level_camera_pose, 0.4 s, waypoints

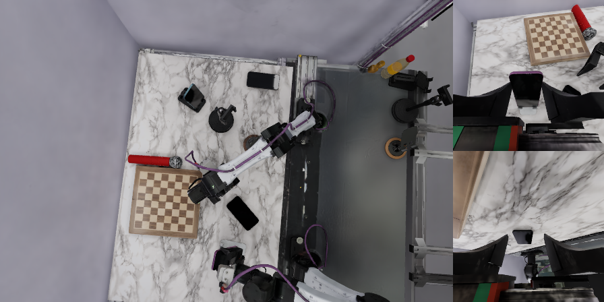R -3 999 -81, 8 99 -10, 75 1 67, 86. L -23 895 -326, -88 43 18, 21 1 98, 71. Camera 1054, 0 100 8, 100 0 0
R499750230508599490575501567086 L494724169412543518521501598071

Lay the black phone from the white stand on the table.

R488737246486599501568509573087 L495715170413545518521501598029
